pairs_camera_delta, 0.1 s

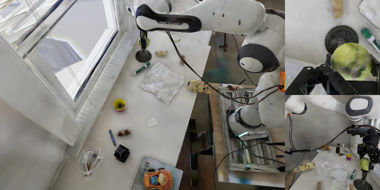R 8 -279 1035, 2 46 89, -4 89 -46, 62. Camera 915, 0 -45 -89

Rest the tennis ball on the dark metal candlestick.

position x=-2 y=+4 z=+10 rotation rx=+0.3 ry=-0.7 rz=+0.4 grip=-40
